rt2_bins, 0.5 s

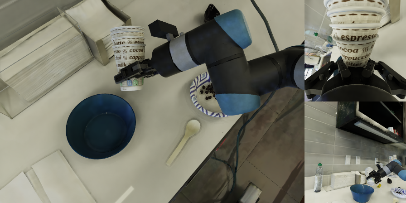R 668 94 92, 52 61 -60, 7 -73 -68, 63. Camera 391 230 548, 35 -28 -89, -64 -77 -2

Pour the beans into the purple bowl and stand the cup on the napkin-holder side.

0 134 130 122 123 82 183 66
